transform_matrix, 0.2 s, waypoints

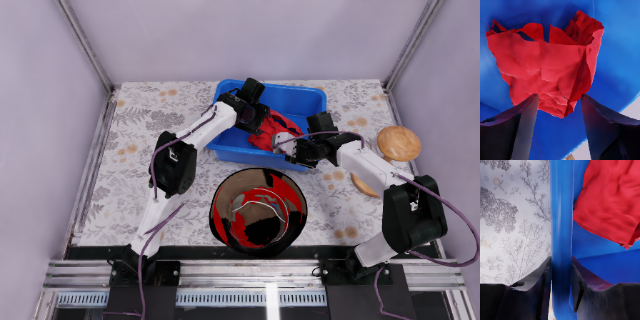R 333 -154 115, 35 47 -81, 93 -15 32, 20. L 478 -51 114, 48 -25 -84, 75 -38 54, 50. Camera -186 16 976, 51 1 -86, 0 -100 -2
right matrix: -0.034 0.935 0.353 0.333 0.868 -0.147 0.474 -0.154 0.495 0.323 -0.807 0.115; gripper: 0.020
left matrix: 0.459 0.749 0.478 0.478 0.888 -0.383 -0.254 -0.051 -0.008 0.541 -0.841 0.114; gripper: 0.050

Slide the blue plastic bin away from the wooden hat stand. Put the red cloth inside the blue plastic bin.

right matrix: -0.034 0.935 0.353 0.333 0.868 -0.147 0.474 -0.154 0.495 0.322 -0.807 0.116; gripper: 0.000
left matrix: 0.497 0.731 0.466 0.464 0.867 -0.405 -0.289 -0.040 -0.022 0.548 -0.836 0.164
